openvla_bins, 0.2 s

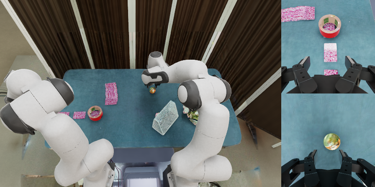R 85 -53 1282, -2 56 83, 100 1 1, 45. L -509 58 1097, 51 46 73, 4 84 -55, 72. Camera 1131, 3 -55 -83

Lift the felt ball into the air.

131 129 131 128 127 128 135 128 128 128 128 128 128 217
